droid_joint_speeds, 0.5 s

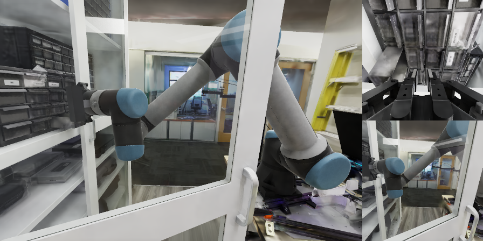R joints -174 -51 93 -217 -121 -87, 774 87 104, 90 -42 -9, 8 -4 100, 16. Camera 383 581 166, 3 -98 -20, -100 -5 5

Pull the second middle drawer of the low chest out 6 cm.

[-0.01, 0.06, -0.11, 0.05, 0.01, 0.00, 0.81]
